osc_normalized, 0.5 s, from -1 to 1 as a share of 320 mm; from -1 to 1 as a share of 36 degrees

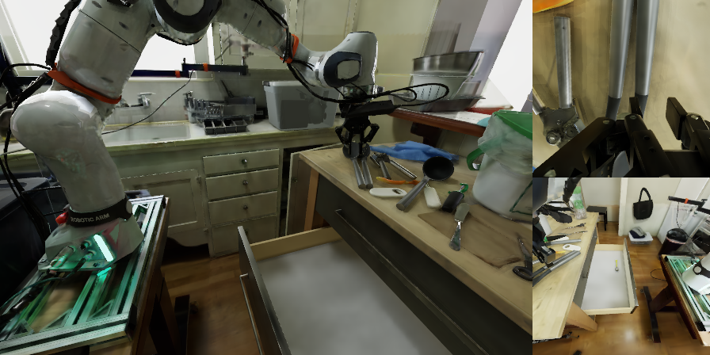R 764 72 75, 19 1 -98, -88 45 -16, 30. Camera 278 -541 317, 24 86 -44, 97 -25 2

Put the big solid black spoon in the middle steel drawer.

[0.018, 0.001, -0.094, 0.000, 0.000, 0.000, 0.32]
